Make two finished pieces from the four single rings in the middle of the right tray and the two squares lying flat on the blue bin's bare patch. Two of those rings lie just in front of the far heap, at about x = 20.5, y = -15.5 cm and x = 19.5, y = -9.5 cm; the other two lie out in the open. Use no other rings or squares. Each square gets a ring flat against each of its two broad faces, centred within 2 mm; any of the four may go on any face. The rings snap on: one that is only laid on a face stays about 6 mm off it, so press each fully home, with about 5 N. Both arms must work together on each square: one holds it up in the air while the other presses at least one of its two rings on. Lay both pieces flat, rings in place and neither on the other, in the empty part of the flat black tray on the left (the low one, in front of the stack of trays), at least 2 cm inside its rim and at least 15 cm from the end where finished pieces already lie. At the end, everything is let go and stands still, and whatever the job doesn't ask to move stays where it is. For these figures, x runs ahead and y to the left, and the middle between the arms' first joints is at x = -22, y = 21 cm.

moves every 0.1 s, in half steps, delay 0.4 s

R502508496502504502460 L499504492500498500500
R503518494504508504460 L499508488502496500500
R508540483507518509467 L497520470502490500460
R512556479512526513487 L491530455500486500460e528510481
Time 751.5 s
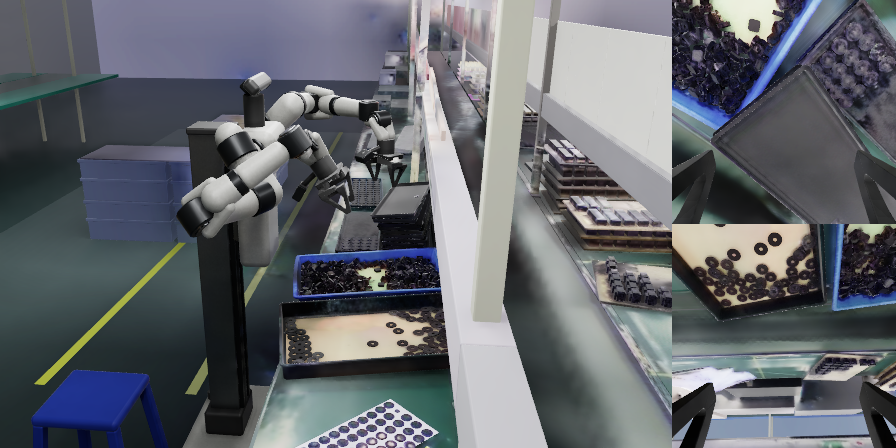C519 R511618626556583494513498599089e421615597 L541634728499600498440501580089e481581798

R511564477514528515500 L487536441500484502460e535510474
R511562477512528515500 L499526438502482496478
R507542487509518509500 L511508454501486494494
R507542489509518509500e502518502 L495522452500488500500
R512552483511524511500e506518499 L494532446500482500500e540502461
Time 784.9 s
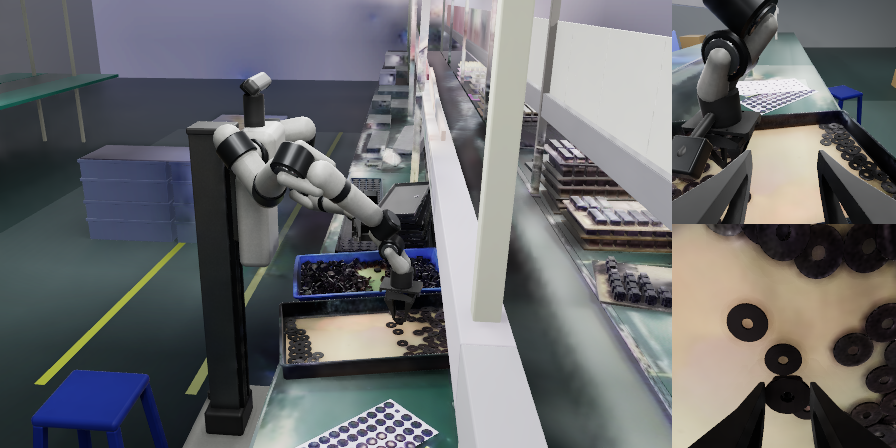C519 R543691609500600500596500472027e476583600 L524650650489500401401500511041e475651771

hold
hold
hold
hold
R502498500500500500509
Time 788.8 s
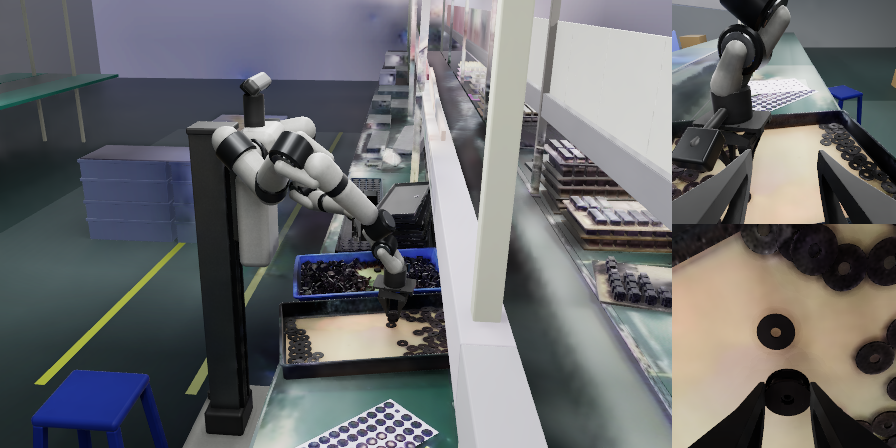C519 R537688613501599512596502470027e474577600 L524650650489500401401500511041e475651771

R487438542536502484500
R485436542536502484500
R490440537534500484500
R489446531535500486500
R497456525535498486500
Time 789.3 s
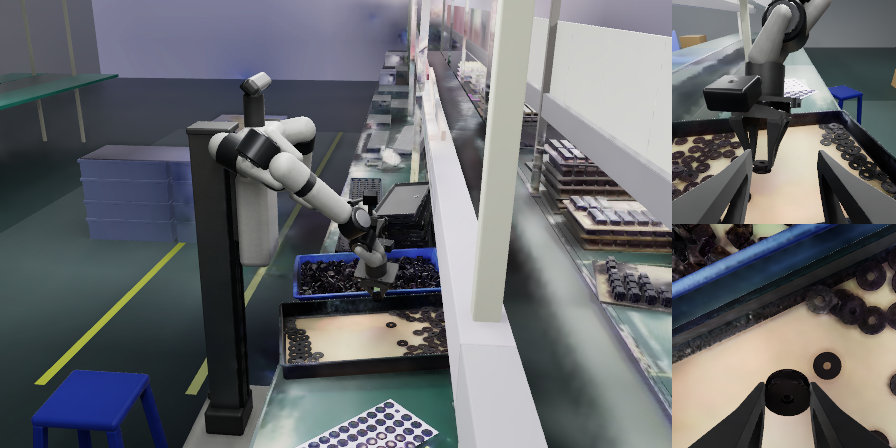C519 R527677624511588547594506468027e457573594 L524650650489500401401500511041e475651771

R500466514533496488500
R508468513535494488500
R504472514535494490500
R504474514535494490500
R500476516537494490500
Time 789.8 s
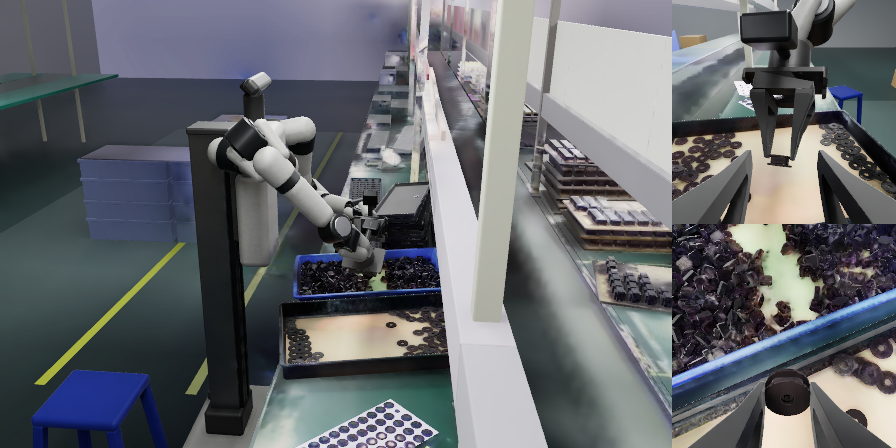C519 R523666633518569570596505471027e452570594 L524650650489500401401500511041e475651771

R500476514537494490500
R500476514535494490500
R502476514535494488500
R502474514537494488500
R502474514535494490500
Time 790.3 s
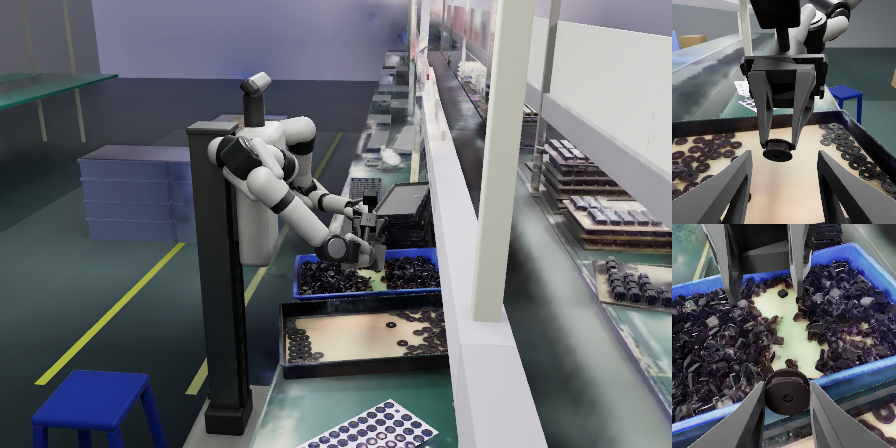C519 R523658638517541590598505480027e449580591 L524650650489500401401500511041e475651771

R502476516533494490500
R504484516521498492500
R506492513511502495500
R505494509
R505492511504500496500
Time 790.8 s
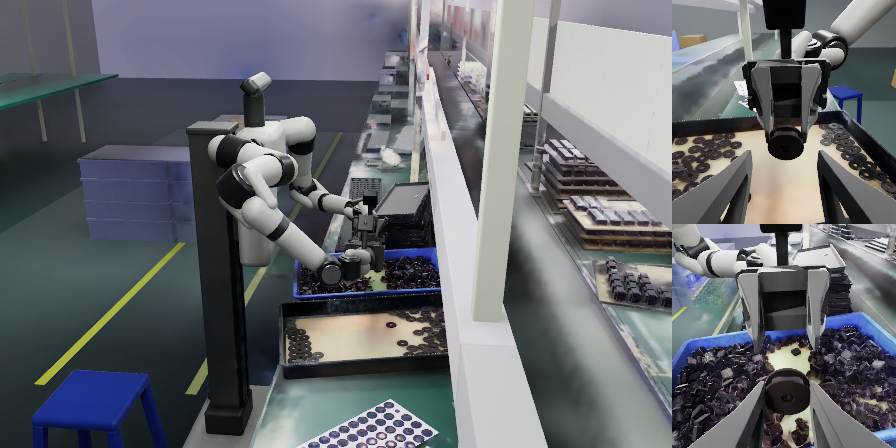C519 R522652643511510599599503488027e446595589 L524650650489500401401500511041e475651771

R505494509
R505498509
R505500509
R505498509
R505498506
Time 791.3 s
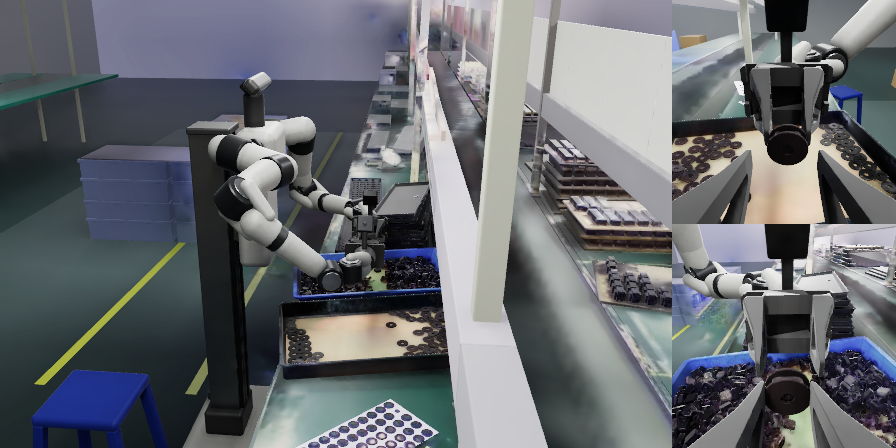C519 R522650646510501599599500490027e445601589 L524650650489500401401500511041e475651771

R504498502
R504500500
hold
R504500498
R504498498
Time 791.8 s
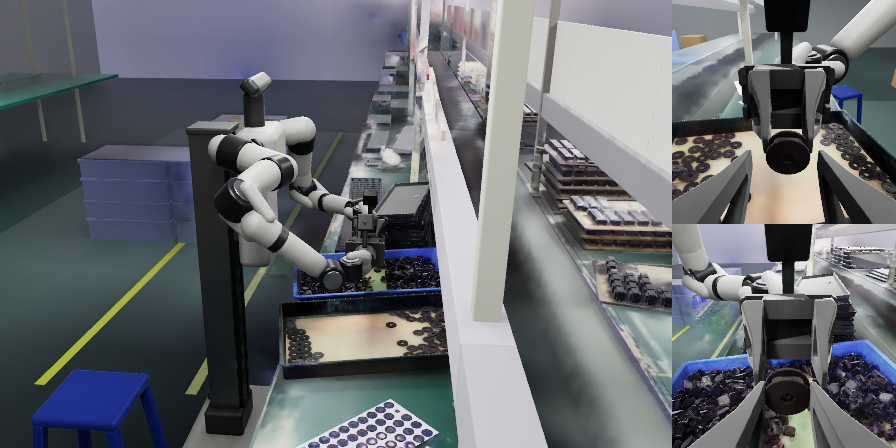C519 R523650648510501599599500490027e445602589 L524650650489500401401500511041e475651771

R504498498
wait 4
R500498504
R501496508
R501496512
R501498508 L500500500500500500479
R500498504 L500500500500500500479
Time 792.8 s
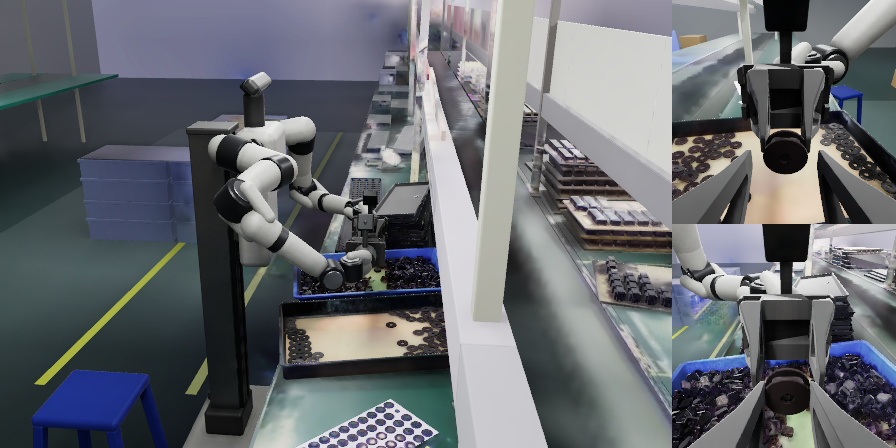C519 R523650648511501599599500489027e445602589 L524650650489500401401500511041e475651771

L500500500500500500490
L500500500500500500494
L500500500500500500494
L500498500500500500494
L500500500500500500504
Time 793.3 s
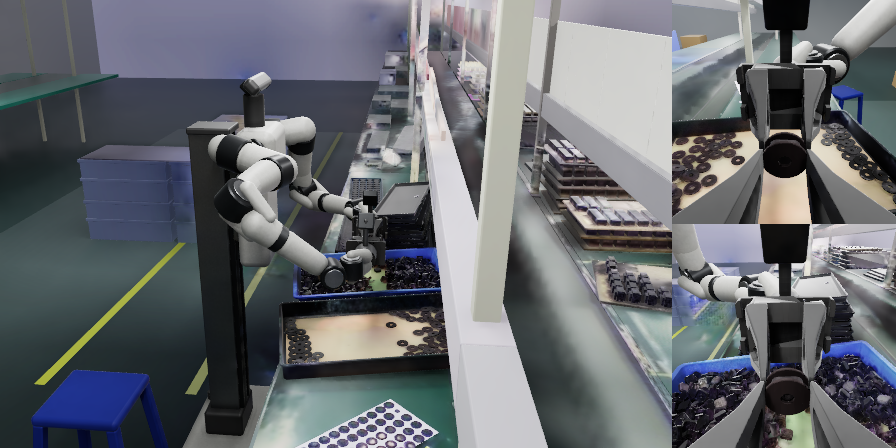C519 R523650649511501599599500489027e445602589 L524650650489500401401500511027e475651771

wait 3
R498500502502498500516
R498500500502498500516
R500500498500500500510 L498500504
R499502494 L499500508
R499502494 L496502535506502497500
R500502496 L491498559509504495500
L480502571517506492500
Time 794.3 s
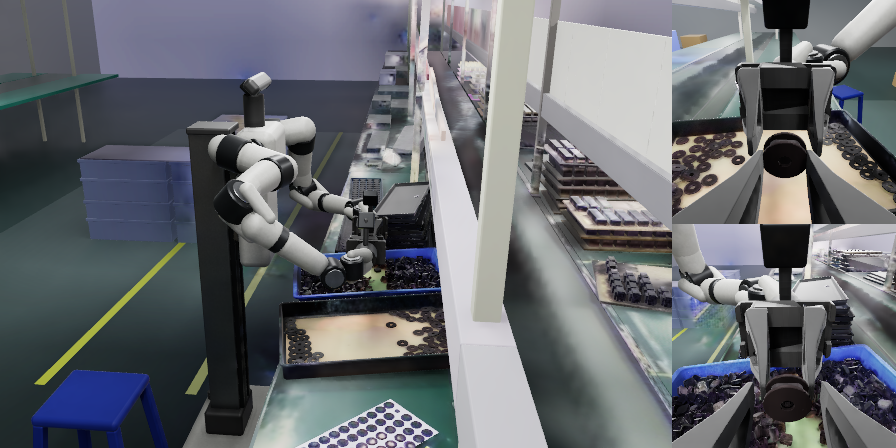C519 R524649650511500599599500489041e445603589 L524650651489500401401500511027e475650772

L465508568523510489500
L465506560521510490500e510418569
L471508562523508489500e514404567
L469506566525508487500
L471500560523508487500
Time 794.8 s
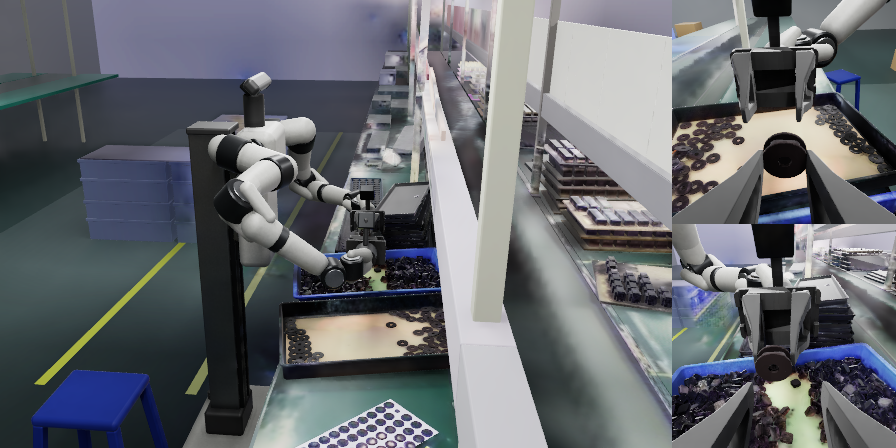C519 R523649650511500599599500489041e445603589 L520650663486511402401504515027e474640783

L473504561523508489500
L471504566525508489500e502374538
L473504563523508489500e503370528
L490506568523508487500
L504510572523508485500
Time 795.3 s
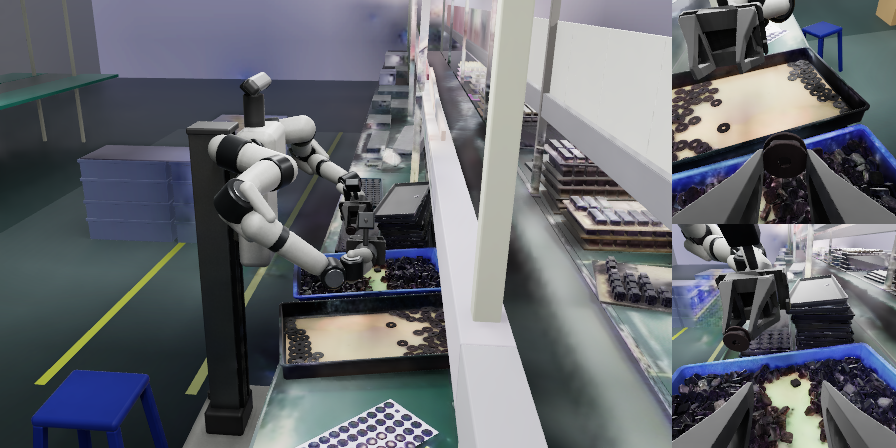C519 R523649650511500599599500489041e445603589 L512652677480530407403509524027e474621797

L502516574523508487500
L499510548515506492500
L501510546513506492500
L505512558515508490500
L511520577521508488500e483438492
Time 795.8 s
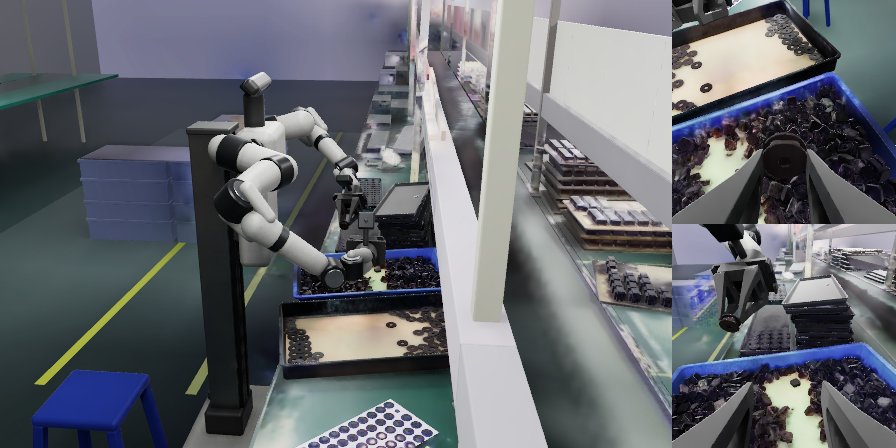C519 R523649650511500599599500489041e445603589 L509655695478551417406512532027e472594803

L511518559517506492500
L512514557517506492500
L515512563517508488500
L513520577521508488500
L511516559517504492500
